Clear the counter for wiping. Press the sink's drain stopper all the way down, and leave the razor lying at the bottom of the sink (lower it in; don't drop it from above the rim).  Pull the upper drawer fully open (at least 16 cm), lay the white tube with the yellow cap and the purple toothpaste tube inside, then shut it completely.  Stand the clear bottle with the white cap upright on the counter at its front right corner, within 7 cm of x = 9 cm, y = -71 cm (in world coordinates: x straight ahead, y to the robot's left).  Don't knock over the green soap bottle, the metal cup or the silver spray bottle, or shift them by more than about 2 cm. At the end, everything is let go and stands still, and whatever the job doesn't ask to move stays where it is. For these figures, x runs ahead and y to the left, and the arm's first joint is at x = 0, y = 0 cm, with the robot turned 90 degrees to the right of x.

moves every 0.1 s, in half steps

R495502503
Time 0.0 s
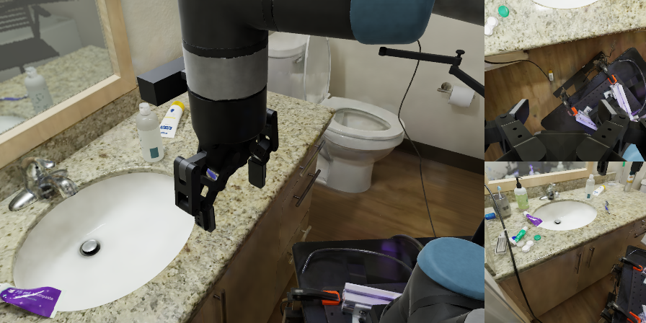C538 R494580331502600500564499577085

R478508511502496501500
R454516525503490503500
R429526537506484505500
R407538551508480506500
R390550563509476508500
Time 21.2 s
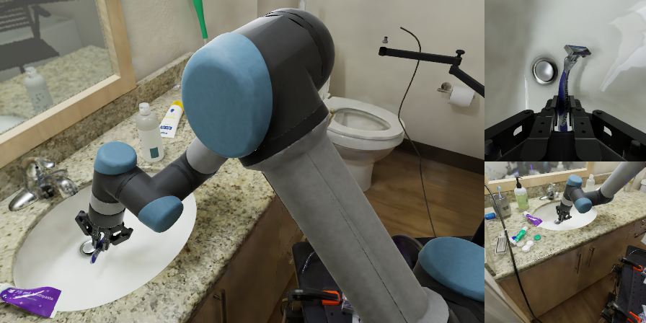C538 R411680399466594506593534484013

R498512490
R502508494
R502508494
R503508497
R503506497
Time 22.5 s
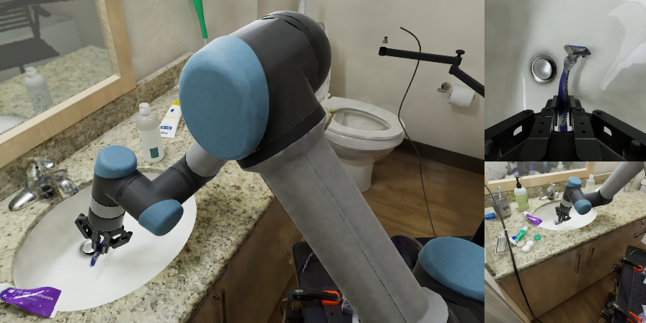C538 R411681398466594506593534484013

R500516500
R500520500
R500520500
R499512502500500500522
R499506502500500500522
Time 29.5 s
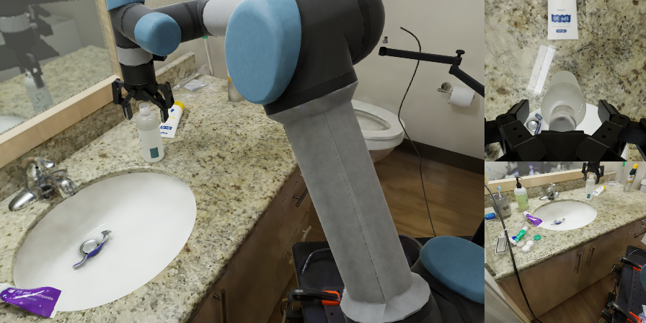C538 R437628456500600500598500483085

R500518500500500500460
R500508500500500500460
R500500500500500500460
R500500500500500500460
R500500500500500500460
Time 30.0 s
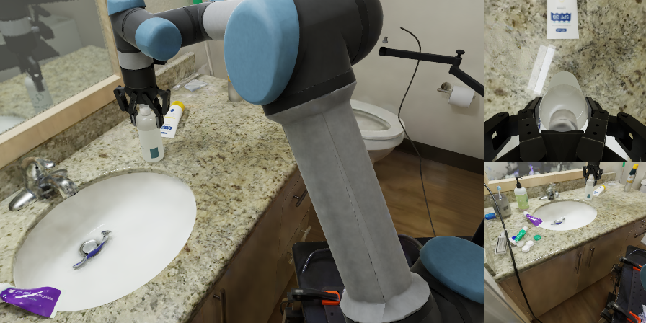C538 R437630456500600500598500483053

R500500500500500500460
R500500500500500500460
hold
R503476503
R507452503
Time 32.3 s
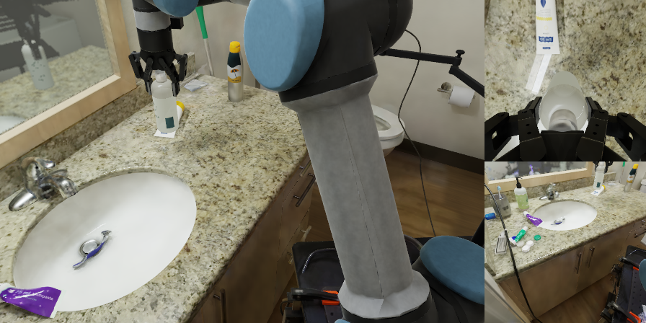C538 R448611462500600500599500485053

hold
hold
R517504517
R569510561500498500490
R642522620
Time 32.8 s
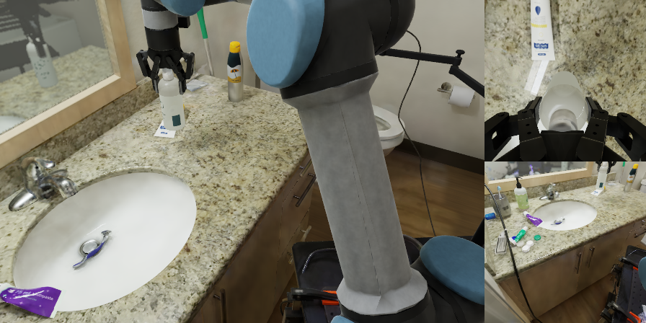C538 R456612468500600500599500485053

R718532663
R775538679
R691528614
R705528599500498500490
R732534588
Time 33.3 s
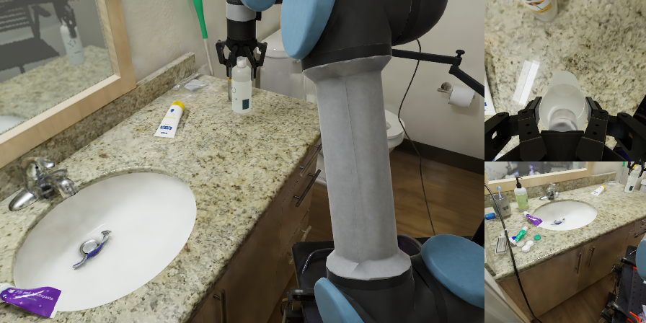C538 R505618498500600500599500486053

R706528577
R681524549
R662522536
R664524533
R574512514
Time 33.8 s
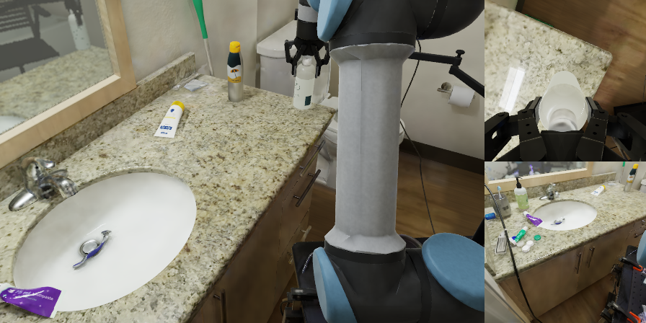C538 R545622510500600500599500487053

R517506501
R500506500
R500506500
R500504500
R500504500
R500504500
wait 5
R500512500
R500522500
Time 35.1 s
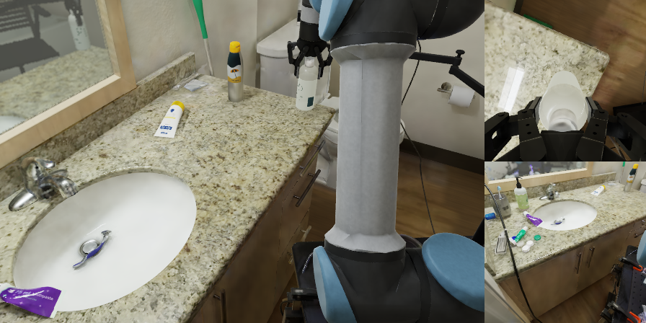C538 R546624510500600500599500487053

R500530500
R500528500
R500522500
R500516500
R500508500500498500533
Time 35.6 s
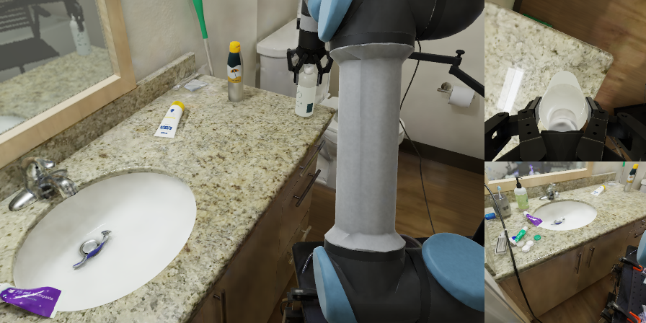C538 R546629510500600500599500487053

R500506500500498500533
R500502500500500500533
R500502500500500500526
R501500498500500500513
hold
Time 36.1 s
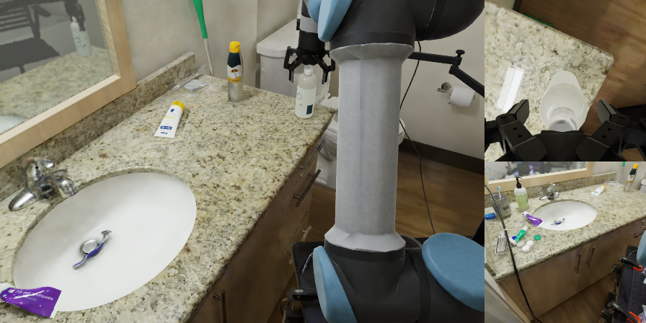C538 R546630510500600500599500487085

R500474500
R500448500
R501414498
R503400497500500503500
R516396480497502513460
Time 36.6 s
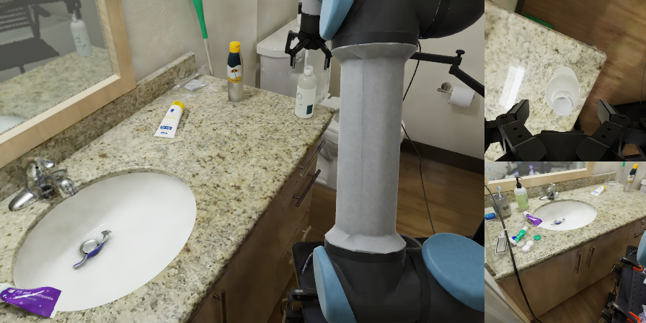C538 R547616509499600499599501487084

R529404461495504525460
R540412447495506532460
R540416445494506533461
R526446465496504520477
R513474484498500509486
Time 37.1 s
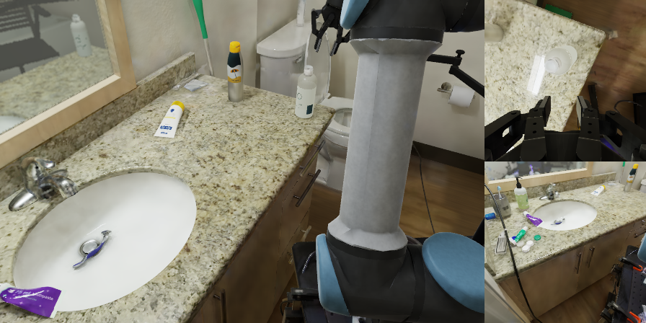C538 R554600500479598495596520483032

R500494500
R500496500
hold
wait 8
R507524498496500505500
R527588489486498517500
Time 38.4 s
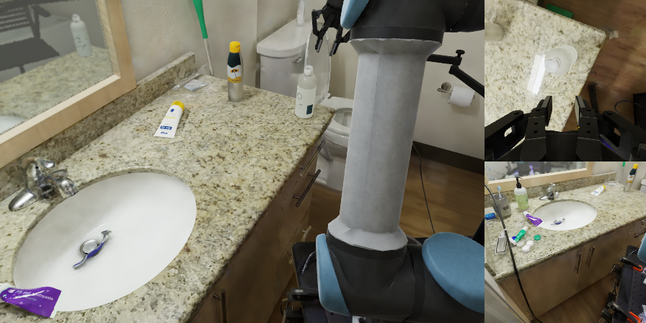C538 R554602499477597493596522483030

R550670473477498535500
R566734450470500553500
R569756427471506567500
R560744410478512572500
R544708404486518568500
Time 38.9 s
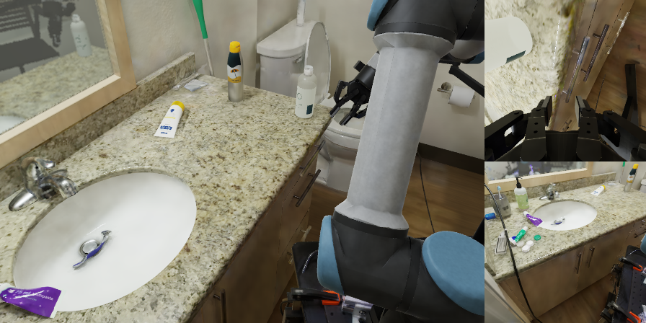C538 R568651485436574479577558473030

R528658415492520555500
R514598442495516537500
R506544474497508516500
R501514493
R500506497
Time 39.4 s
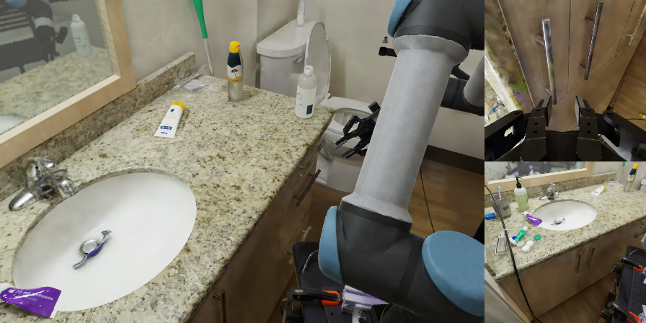C538 R570667477421558483560572465030

R500504497
R500504497
R500504497
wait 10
R488504498503500505500
R478508498507500511500
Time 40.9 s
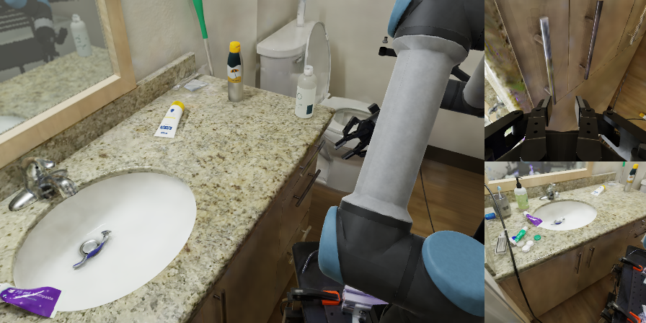C538 R569668476420557483559573466030

R470512499509500515500
R470512499509500515500
R468512498509500515500
R468510498510500516500
R469512500509500518500
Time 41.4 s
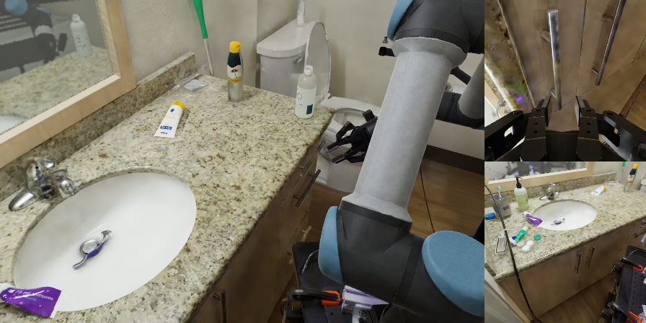C538 R563671476413548487550582471030

R470514502511500519500
R471516505511500519500
R472516509512500520500
R476516511509500518500
R479516514509500515500
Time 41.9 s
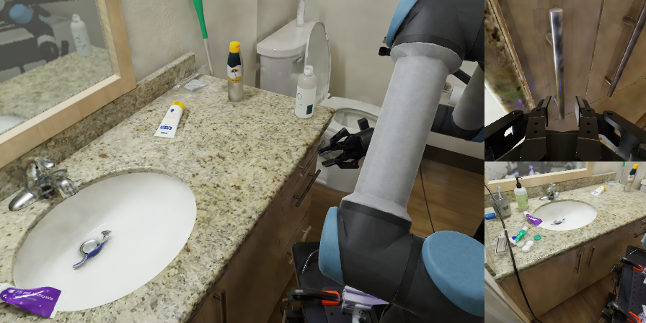C538 R557675477407536491537590477030

R479512514505500507500
R479510514
R483508512
R486508511
R487506510
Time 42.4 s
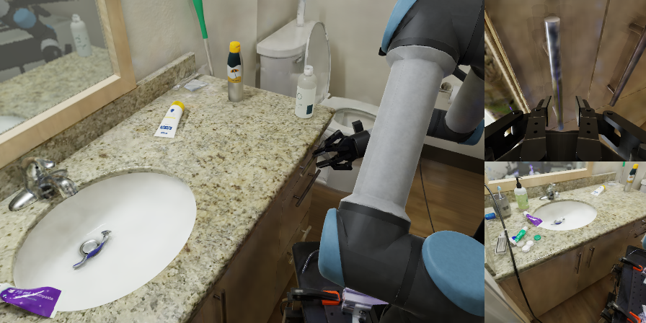C538 R554677479406534492535591479030

R487506510
R492506507
R497506503
R504502498
R508500496500500497500
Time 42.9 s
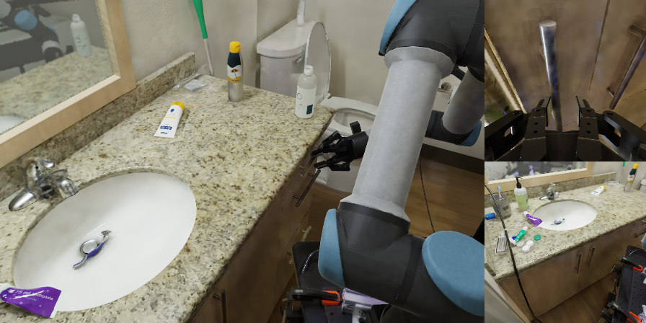C538 R553679479406534492535591479030

R513500493498500493500
R518500491496500492500
R522500489495500491500
R522500489493500489500
R523498488491500482500
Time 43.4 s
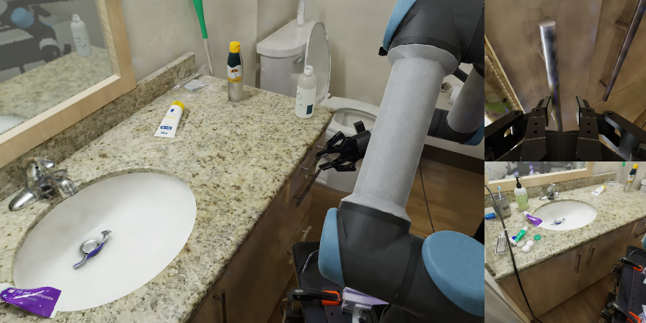C538 R556678477409540490541588475030

R523498488489500481500
R526498487489500478500
R526498487488498480500
R527498486489498478500
R528498484488500480500
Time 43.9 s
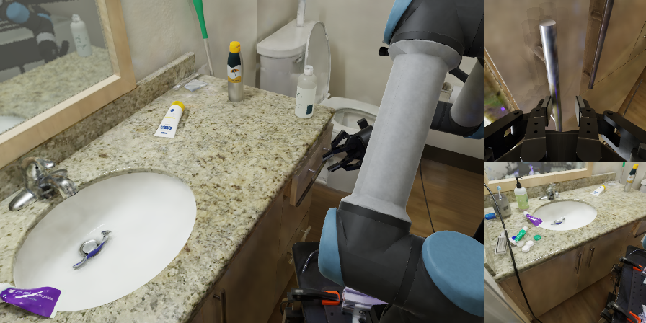C538 R562678474416553486554577468030

R528498484491500480500
R529498483489500481500
R529498483489498481500
R531500481489500481500
R523500488493500487500
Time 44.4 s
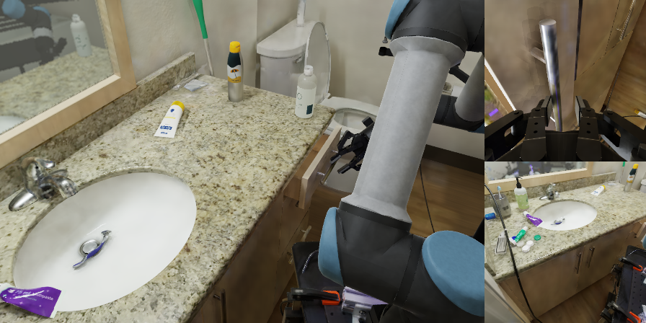C538 R568678471424563481565566462030

R524500486494500488500
R525498485493500489500
R524498486494500488500
R524498486493500489500
R527496486493498487500
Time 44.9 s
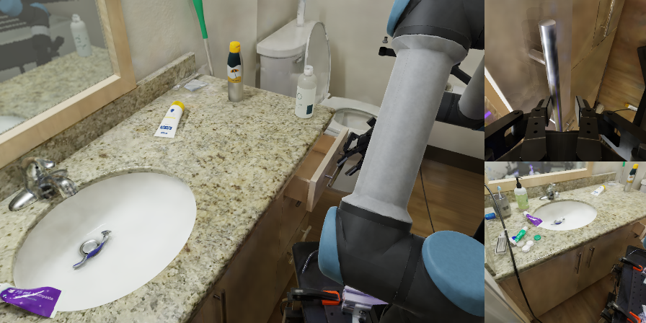C538 R573678468430568478570559458030

R524496486493498489500
R523496488496500489500
R526496487495500491500
R526496487495500491500
R526496487495500491500
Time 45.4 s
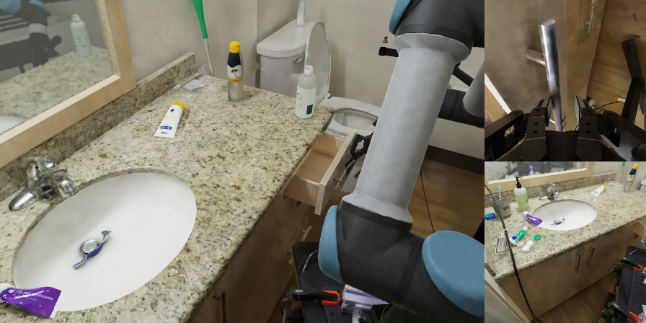C538 R578678464435572474574551456030

R526496487496500489500
R524496489496500489500
R526496487495500491500
R527496486495500491500
R526494487496500492500
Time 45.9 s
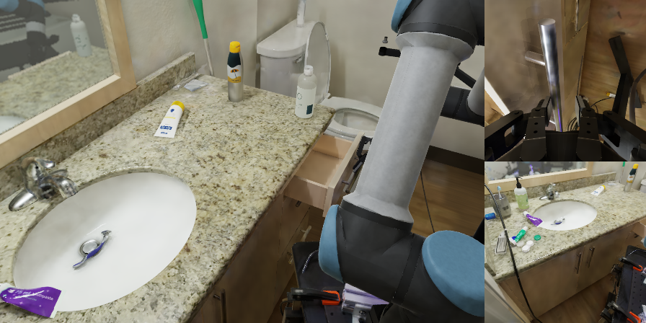C538 R583677461441575471577544454030

R524494489496500492500
R526494487496500492500
R524496489496500492500
R524496489496500492500
R526496487496500492500
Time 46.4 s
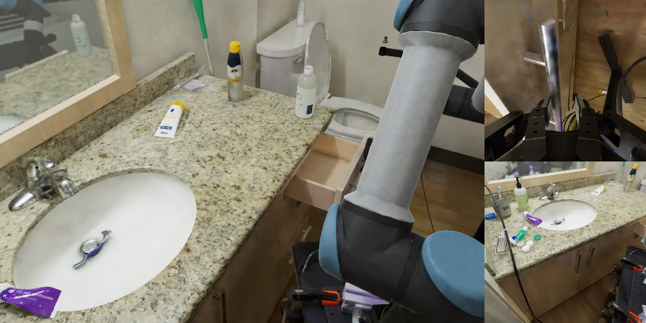C538 R588677459445577469580538453030

R526494487496500492500
R522494489498500493500
R512494494
R507496498
R506464499
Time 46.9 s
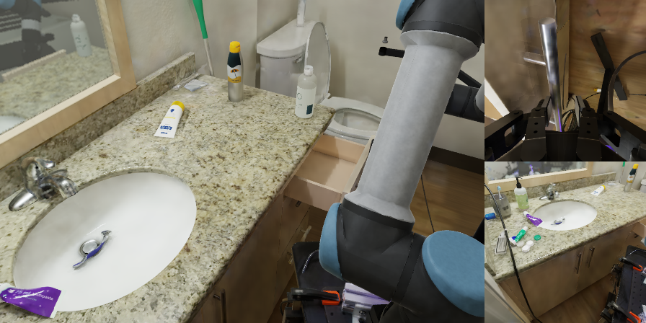C538 R591677457448579467581534452030

R508434496
R497400500508498496540
R483390505513498493540
R454390512524496486540
R434400518532496482529
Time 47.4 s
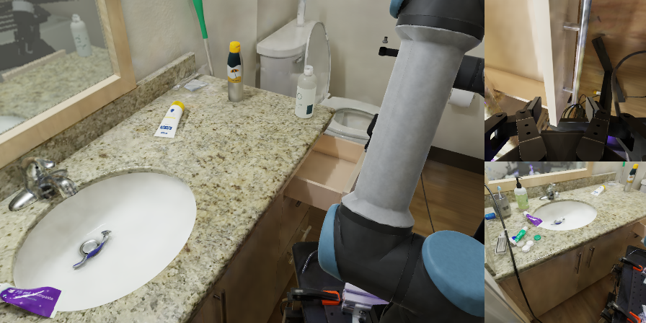C538 R587656457452584474583534456062

R418406521538494479517
R420406523538494479500
R449440512521496486500
R478472505509498495500
R497496500
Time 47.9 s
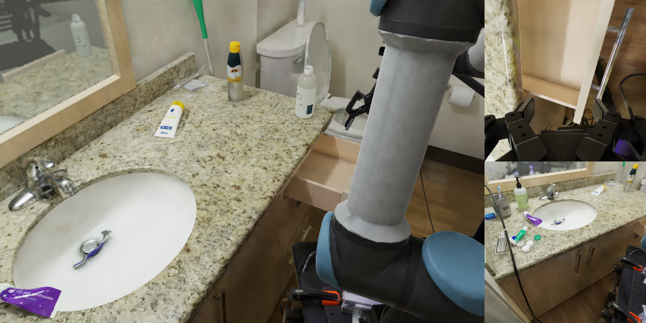C538 R576643460462592489588532465072

R499496502
R499496502
R499496502
R499496502
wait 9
R495500506500498497500
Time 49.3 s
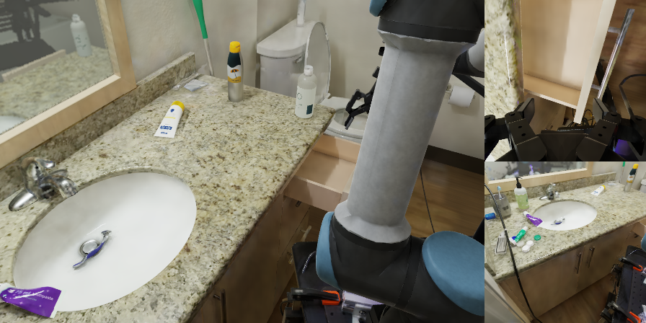C538 R575642460463592490588532465072

R478504524500496490500
R451506551502490481500
R419510578504488473500
R385510600509484466500
R347510613516486461500
